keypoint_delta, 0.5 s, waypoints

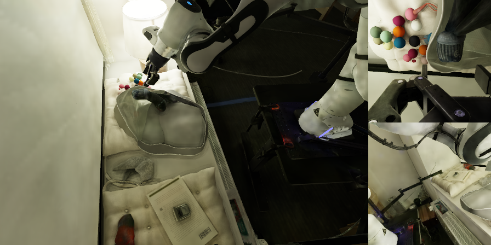R -161 545 578, -53 85 1, 14 11 -98, 65. Camera 756, 0 84 55, 100 0 0

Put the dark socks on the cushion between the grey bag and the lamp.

R507498493506506492505502500
